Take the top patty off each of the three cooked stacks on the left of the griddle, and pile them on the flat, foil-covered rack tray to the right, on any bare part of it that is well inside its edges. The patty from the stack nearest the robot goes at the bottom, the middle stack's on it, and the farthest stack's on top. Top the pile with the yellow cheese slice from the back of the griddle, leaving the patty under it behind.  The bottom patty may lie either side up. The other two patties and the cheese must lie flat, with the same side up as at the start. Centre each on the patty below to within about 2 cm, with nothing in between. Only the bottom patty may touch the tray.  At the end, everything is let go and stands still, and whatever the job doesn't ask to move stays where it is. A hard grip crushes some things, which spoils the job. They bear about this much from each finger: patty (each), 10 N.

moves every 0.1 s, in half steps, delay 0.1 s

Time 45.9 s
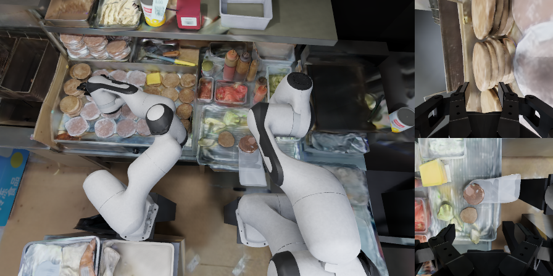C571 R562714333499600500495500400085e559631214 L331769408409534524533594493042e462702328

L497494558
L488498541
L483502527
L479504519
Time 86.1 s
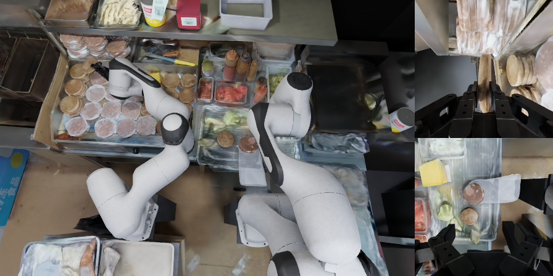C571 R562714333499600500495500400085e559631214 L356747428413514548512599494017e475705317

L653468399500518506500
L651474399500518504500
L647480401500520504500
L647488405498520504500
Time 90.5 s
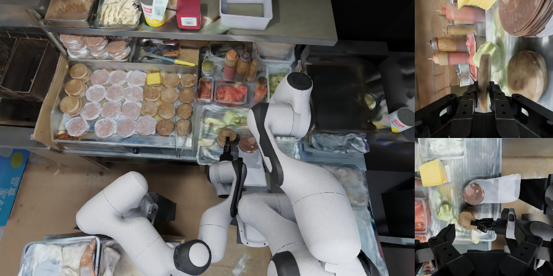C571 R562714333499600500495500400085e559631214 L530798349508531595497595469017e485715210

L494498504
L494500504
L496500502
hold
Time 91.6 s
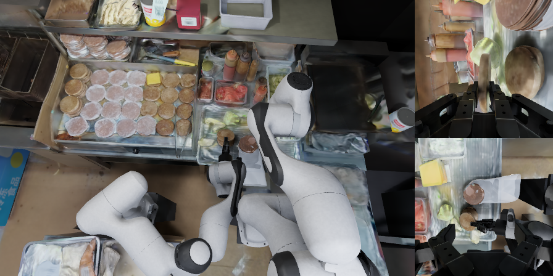C571 R562714333499600500495500400085e559631214 L528800350506531595496595470017e486716211

L511556513510504494500e499554518
L517540513506502494500e505534520
L519518515494502494525
L519502515482500495525
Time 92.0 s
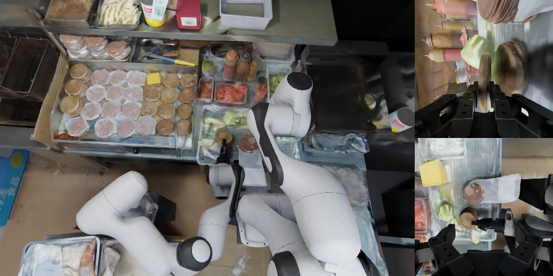C571 R562714333499600500495500400085e559631214 L526808350507527596495596473017e485722212

L515498511470502497524e534456538
L510500502462502498511e538448542
L503502486464502498500
L497502472472502497500
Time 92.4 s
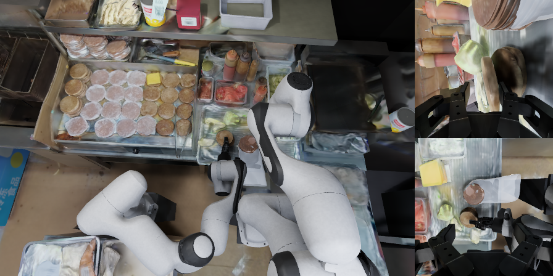C571 R562714333499600500495500400085e559631214 L529809351510538592493592463042e487720215

L496500460482504497500
L496500452490508498500
L496494452496510498500
L498486454498510496500
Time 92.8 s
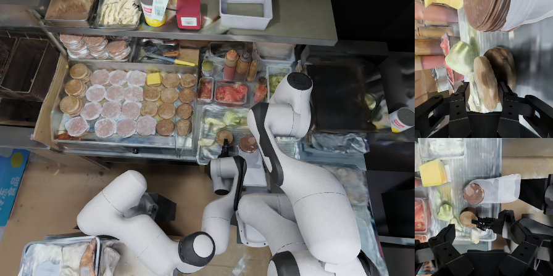C571 R562714333499600500495500400085e559631214 L528810347511547588492588454042e488717215

L498478464502510496500
L499474474506508494500
L501478488506506494500
L502484496504504496500
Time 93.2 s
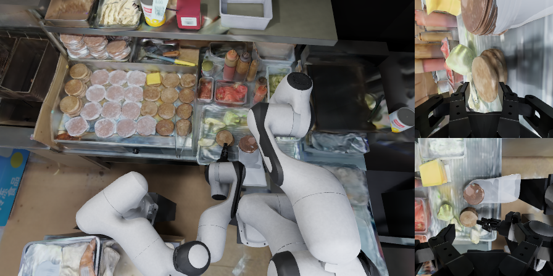C571 R562714333499600500495500400085e559631214 L527808340514547587490588454042e484717209

L504490502
L504494506
L504494506
L504496504
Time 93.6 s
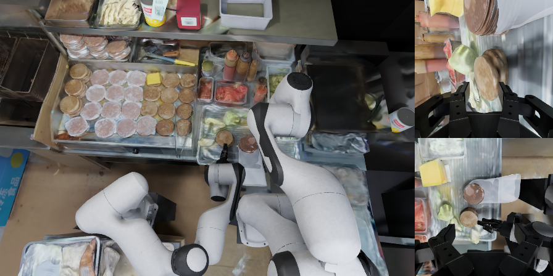C571 R562714333499600500495500400085e559631214 L527806340515546587490589455042e483717208

L504498504
L504500502
hold
L504500498
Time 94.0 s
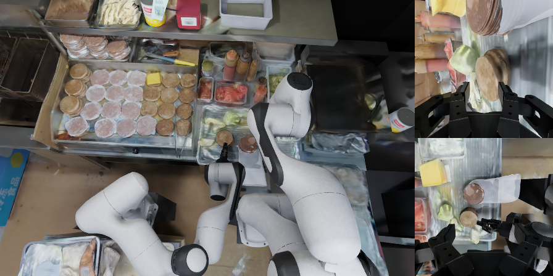C571 R562714333499600500495500400085e559631214 L527806341516546587491589455042e482719208

L504500496
hold
hold
hold
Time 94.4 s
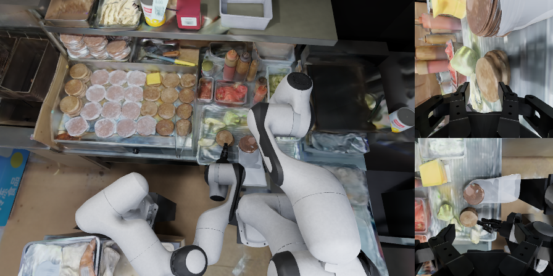C571 R562714333499600500495500400085e559631214 L528806340517545588491589456042e481720207

hold
hold
L486484503498500500488
L474468507498500500488
L453432516498498500489
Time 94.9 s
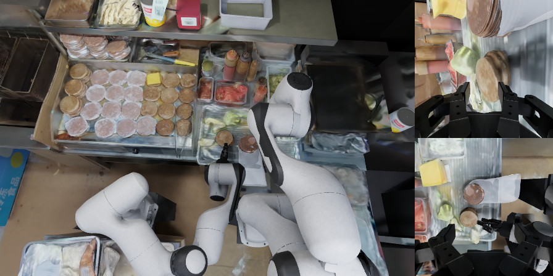C571 R562714333499600500495500400085e559631214 L528805340517546587491589455036e481720207

L435404525
L428374543502492500500
L425356556502486500500e516436503
L428354573502478500500e543380528
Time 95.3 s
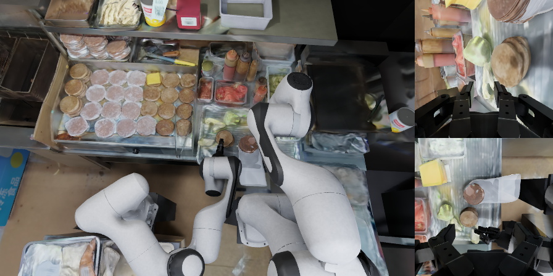C571 R562714333499600500495500400085e559631214 L520792345515547587492588454030e481720206

L428360581498472502500
L416378586488464499500
L402388589480458499500
L396404581468454498500e520164659
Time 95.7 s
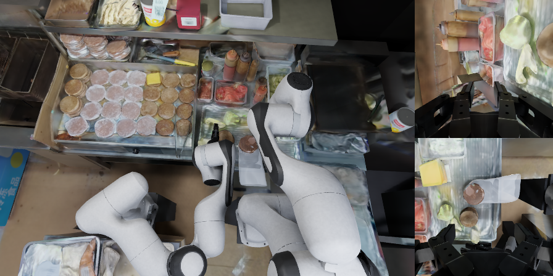C571 R562714333499600500495500400085e559631214 L511769358505542591497591458030e486706211

L419438552468464496500e497206640
L424452538460466494500e442184663
L443474515462476494500
L437468521458474492500
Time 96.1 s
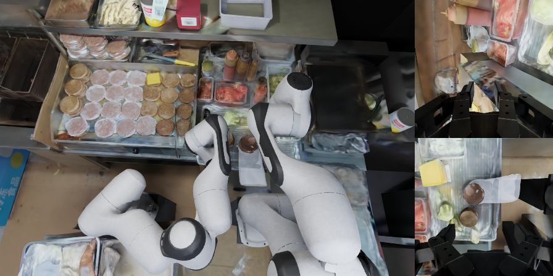C571 R562714333499600500495500400085e559631214 L499756370489549586506587451030e488672229

L428460531452470490500
L414456544445468487500
L407456552437468481500
L399468563431474475500e256354698
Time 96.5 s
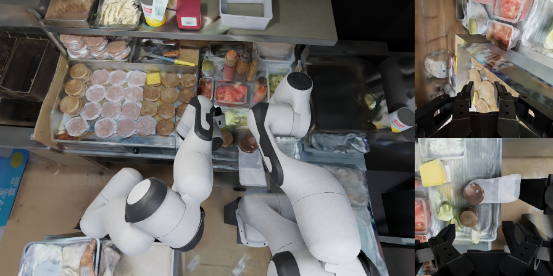C571 R562714333499600500495500400085e559631214 L488749377477561576515579441030e472643249

L392476571429480469500e277404671
L394494573435490471500
L427500553453498476500
L435506551463504482500
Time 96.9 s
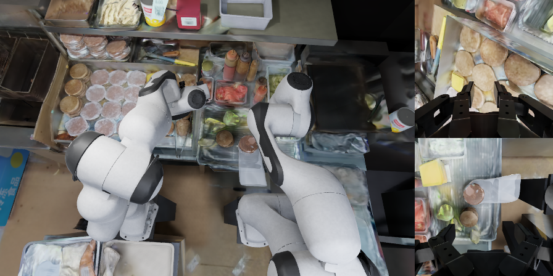C571 R562714333499600500495500400085e559631214 L469745390479584551531555422030e447628273

L462512532473504489500
L454520546470510491500
L460520540474508495500
L435526565470512495500
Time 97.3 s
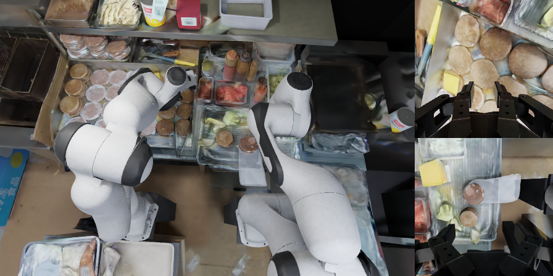C571 R562714333499600500495500400085e559631214 L460746397487592538533540415030e441628281

L447522554476510495500
L430532573470514493500
L418542586464518490500
L407556604460520490500
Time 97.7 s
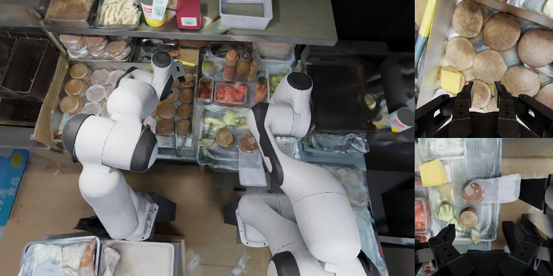C571 R562714333499600500495500400085e559631214 L449750405491596526530528409030e442632290

L398564619462520490500e523602647
L412578616468518490500e525618645
L433590609472518491500
L464592590480516491500
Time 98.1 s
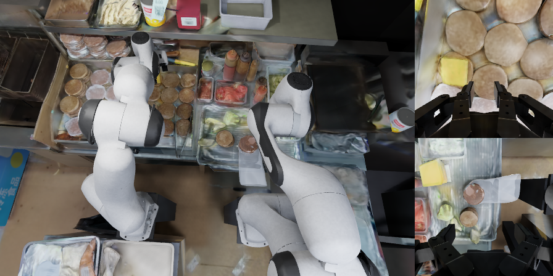C571 R562714333499600500495500400085e559631214 L429758418495599509525510404030e443643307

L482586577485514489500
L497564560491512488500e515594569
L504542548493510486500e516576549
L510516535497510488500
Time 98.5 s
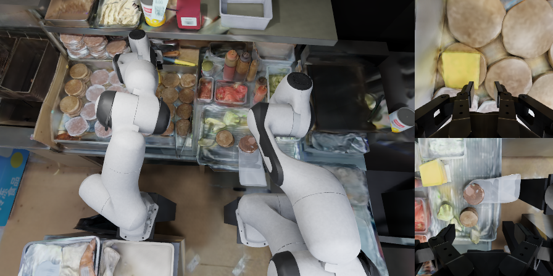C571 R562714333499600500495500400085e559631214 L422772427495600501521502402030e445657320

L517498525498508490500
L523488515498508490500
L524484509500506490500
L522484507500506490500
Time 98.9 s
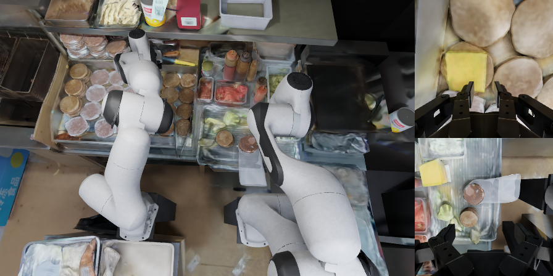C571 R562714333499600500495500400085e559631214 L421775430496600500520501402030e446663324

L520488505500506490500
L516490505498504492500
L512494503500502494500
L506498502
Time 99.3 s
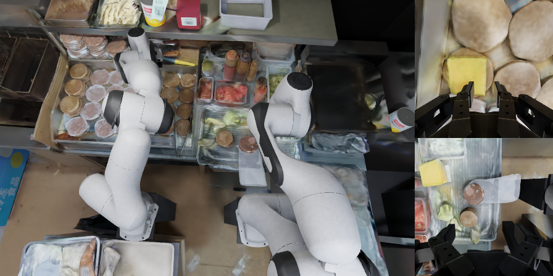C571 R562714333499600500495500400085e559631214 L424773431499600500518500402030e446662323

hold
hold
hold
hold
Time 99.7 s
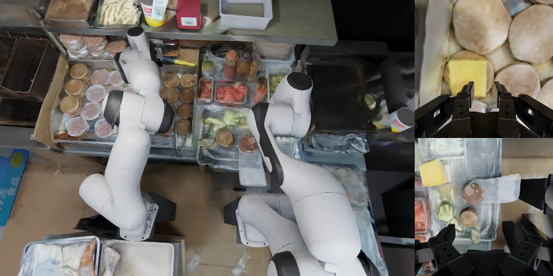C571 R562714333499600500495500400085e559631214 L424773431500600500518500402030e446663324

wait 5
L498526504
L498552510
L498566510
L499570512e517554523
L501556514e517550519
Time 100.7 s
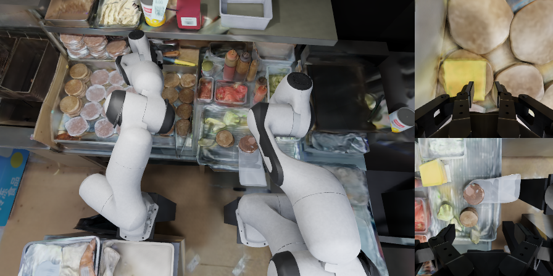C571 R562714333499600500495500400085e559631214 L424779430500600499519499402030e447665325

L499540514
L499520514502502502470
L499510512500502502470
L500510508500502502471
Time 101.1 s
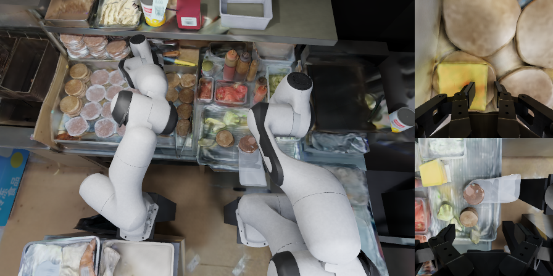C571 R562714333499600500495500400085e559631214 L424784431500600500519500402021e449670326

L500512504500502502486
L500512502498502502490
L500512502498502500491
L500512502498500500491
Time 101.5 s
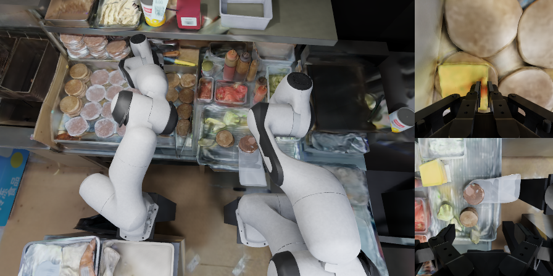C571 R562714333499600500495500400085e559631214 L424784431500600500518500402010e449670326

L500510502
L500510502
L500510502
L500510502
L500498502
L500486502
L500464502e512492491
L500442502e515484485
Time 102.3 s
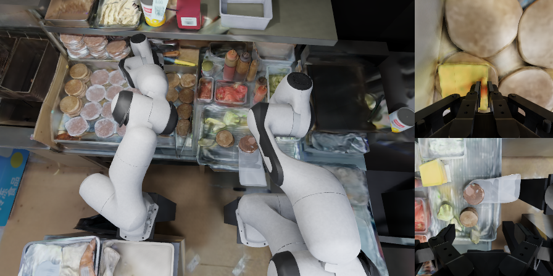C571 R562714333499600500495500400085e559631214 L424783432500600500518500402010e450670326

L500416496
L504402490
L509422486
L507446484
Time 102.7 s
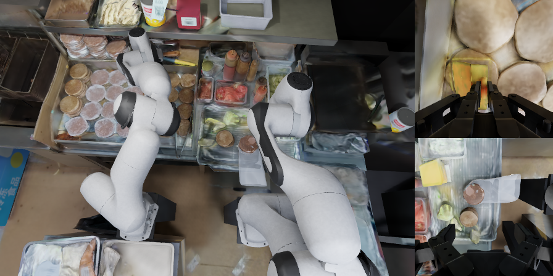C571 R562714333499600500495500400085e559631214 L423774433498600500517500402010e452669325

L503470482
L497486480
L495490478
L495490478
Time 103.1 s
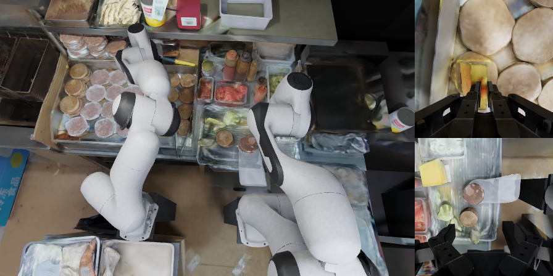C571 R562714333499600500495500400085e559631214 L425770433499600501517501401010e452667323

L497488480
L499488484
L500488490
L504492494
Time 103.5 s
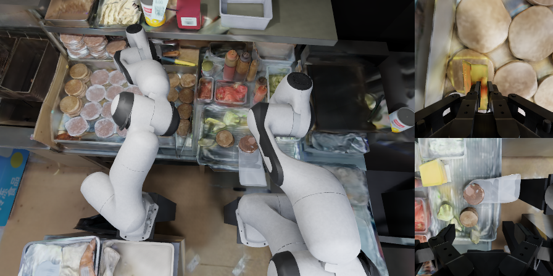C571 R562714333499600500495500400085e559631214 L423769431500600499518499402010e452665323

L506498498
L504504500
L502506502
L498506504
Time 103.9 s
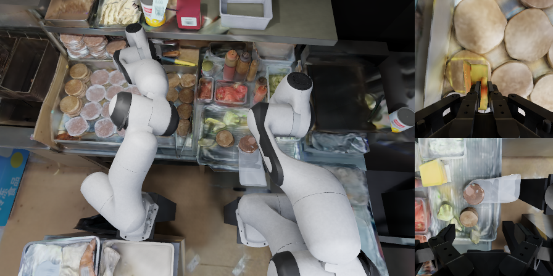C571 R562714333499600500495500400085e559631214 L424768430501600499518499402010e451663322

L496504504
L496502506
L496502506
L496502506
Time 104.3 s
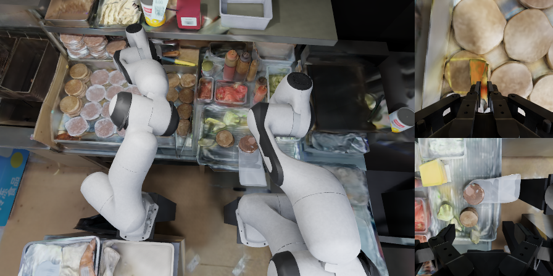C571 R562714333499600500495500400085e559631214 L425768430501600499518498402009e451664322

L496502506
L496502506
L496502506
L496502504
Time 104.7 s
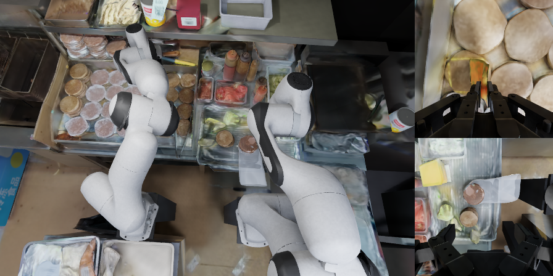C571 R562714333499600500495500400085e559631214 L424768430501600499518499402009e451664322

L498502504
L498504504
L498502502
hold
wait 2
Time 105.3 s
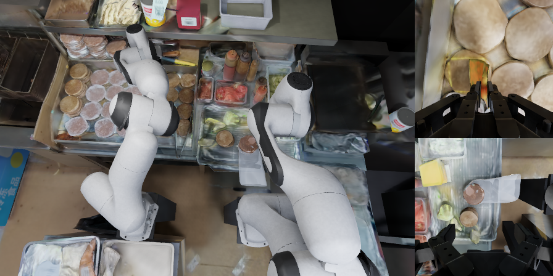C571 R562714333499600500495500400085e559631214 L424769430500600499518499402009e451664322

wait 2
L504484500
L508470498
L520444491
L533422480
L564408455
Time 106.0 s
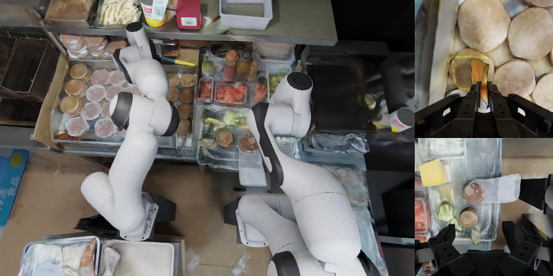C571 R562714333499600500495500400085e559631214 L424766432499600500518501402009e452663321

L587400436
L613408409
L628422388496500494491e542410386
L636444372496500494491e542414380
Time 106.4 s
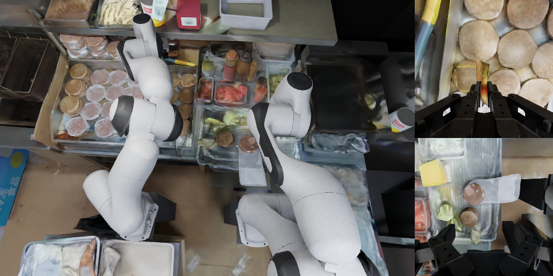C571 R562714333499600500495500400085e559631214 L436752428497600502518502402009e456656313

L637462366496500494491
L635478364494500494491
L633486368496500494491
L628490372496500494491
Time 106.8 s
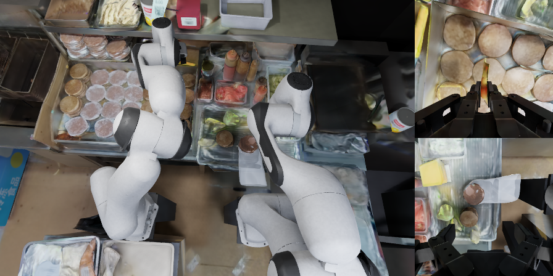C571 R562714333499600500495500400085e559631214 L458744414497600501518502402009e463647298

L628492374496500494491
L628500374496502494491e502458408
L628506376496502492491e504466412
L624522380496500494491
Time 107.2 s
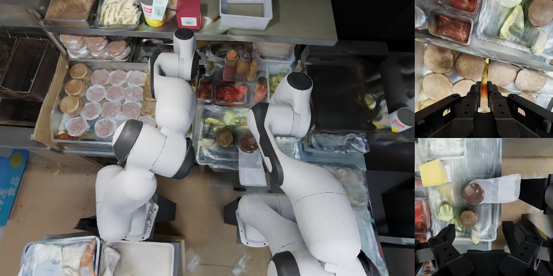C571 R562714333499600500495500400085e559631214 L479742399497600501518502402009e467642285

L624538384496500494491
L621558390496500494491
L619570394496498492491
L617588402496498492491
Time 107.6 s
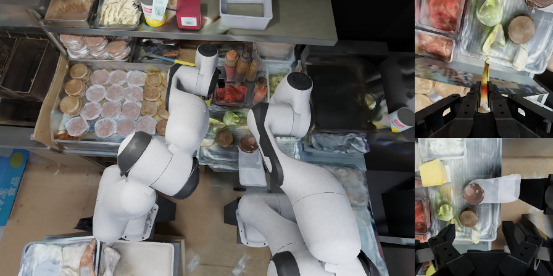C571 R562714333499600500495500400085e559631214 L499746384496600502517502401009e471642275

L611602409496498494491
L598622421
L585638432e573572480
L567644447e575580488
